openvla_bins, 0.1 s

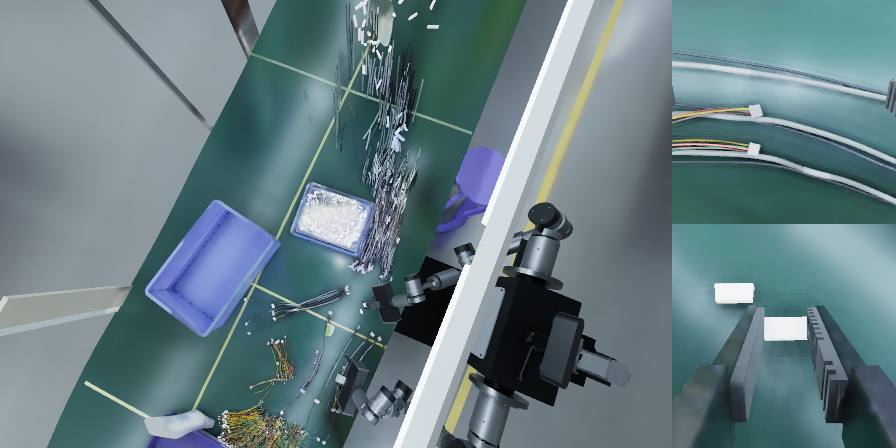R 134 367 1258, -55 30 78, -30 -94 15, 19. L 26 594 1131, -26 5 96, 37 -92 15, 92. Camera 1331, 0 -15 -99

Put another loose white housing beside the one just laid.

127 128 128 128 127 128 0 128 128 128 128 128 128 255
